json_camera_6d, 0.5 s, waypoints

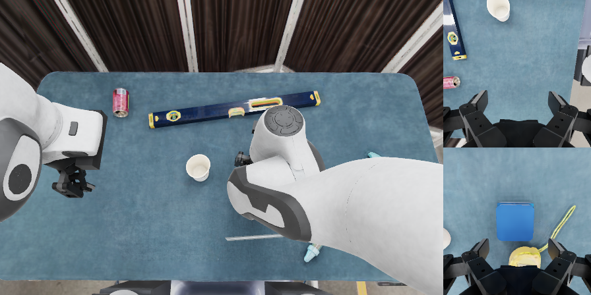R 109 67 793, 0 35 94, 98 18 -7, 85. L -263 36 562, 1 33 94, 0 94 -33, 85. Camera 846, 0 -36 -93
{"right": {"position": [0.109, 0.067, 0.793], "rotation": [0.194, -0.918, 0.347, 0.981, 0.182, -0.068], "gripper": 0.085}, "left": {"position": [-0.263, 0.036, 0.562], "rotation": [1.000, -0.001, -0.015, -0.004, 0.942, -0.334], "gripper": 0.085}}

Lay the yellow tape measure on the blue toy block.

{"right": {"position": [0.108, 0.111, 0.772], "rotation": [0.194, -0.917, 0.349, 0.981, 0.183, -0.065], "gripper": 0.085}, "left": {"position": [-0.263, 0.036, 0.562], "rotation": [1.000, -0.001, -0.015, -0.004, 0.942, -0.334], "gripper": 0.085}}
